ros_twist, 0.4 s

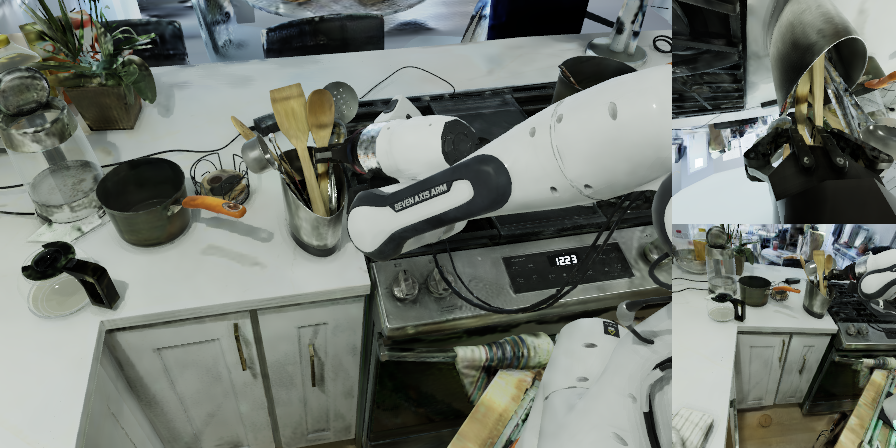R 569 -163 189, 83 -16 -53, 33 91 24, 24. Camera 59 396 768, 46 -53 -71, -76 -65 -1

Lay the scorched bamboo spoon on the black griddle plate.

twist: {linear: {x: 0.012, y: -0.012, z: 0.030}, angular: {x: 0.00, y: 0.00, z: 0.00}}
gripper: {position: 0.000}
